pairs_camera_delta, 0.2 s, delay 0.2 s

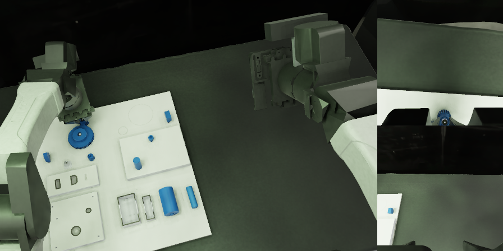R 164 -66 707, -18 -32 93, 97 -21 11, 74. L -262 -14 906, -13 7 99, 94 -30 15, 13. Camera 819, -1 -48 -88

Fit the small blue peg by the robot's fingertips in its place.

R: position x=+0 y=+0 z=+0 rotation rx=-0.1 ry=+0.0 rz=+0.0 | L: position x=-1 y=-13 z=-19 rotation rx=+2.5 ry=-0.2 rz=+0.1 grip=+21
